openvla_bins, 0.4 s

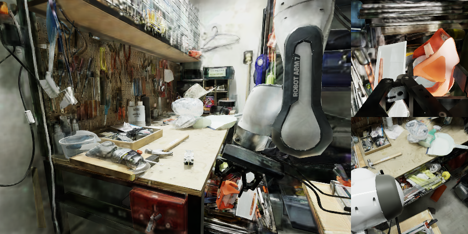R 176 236 551, -21 93 31, -90 -31 30, 60. Camera 252, -1 -99 -17

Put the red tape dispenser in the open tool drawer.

128 139 130 128 129 129 59
